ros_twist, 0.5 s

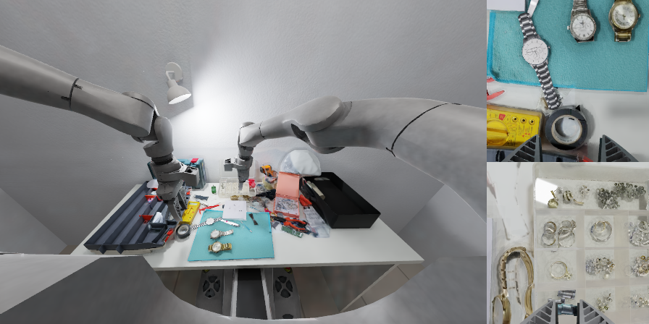R 381 43 51, 19 9 -98, 98 1 20, 16. L 129 269 139, 0 0 -100, -100 -4 0, 48. Base. Camera -238 24 585, 86 0 -50, 0 -100 0

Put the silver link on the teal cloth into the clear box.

right_twist: {linear: {x: -0.002, y: 0.003, z: -0.010}, angular: {x: 0.00, y: 0.00, z: 0.01}}
right_gripper: {position: 0.031}
left_twist: {linear: {x: 0.000, y: 0.000, z: 0.000}, angular: {x: 0.00, y: 0.00, z: 0.00}}
left_gripper: {position: 0.049}
cmd_vel: {linear: {x: 0.000, y: 0.000}, angular: {z: 0.000}}
